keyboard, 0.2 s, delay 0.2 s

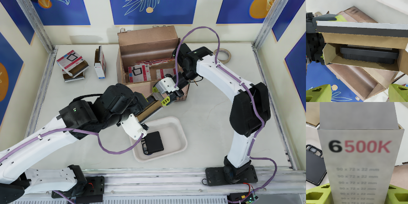R 14 734 447, -74 58 -34, -58 -29 76, 37. L -60 651 365, 42 70 58, -69 66 -29, 51. Camera 942, -1 86 51, 100 1 0

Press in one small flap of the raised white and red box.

R> x11 L> x1
